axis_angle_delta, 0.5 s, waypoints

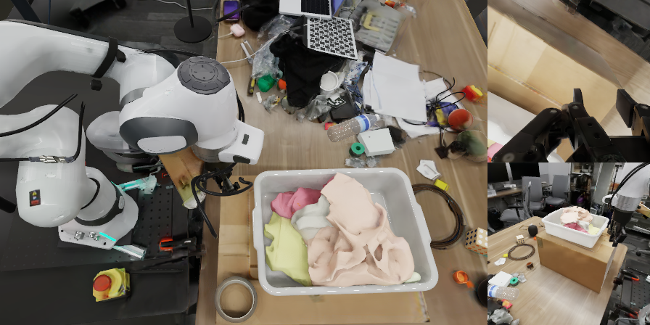R 323 -3 347, 3 0 -100, -51 86 -2, 35. Camera 357 -295 1008, 3 46 -89, 100 -4 1

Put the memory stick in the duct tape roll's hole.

position: 3.4 20.3 -7.0; rotation: -0.08 -0.08 0.99 29.6; gripper: 3.4
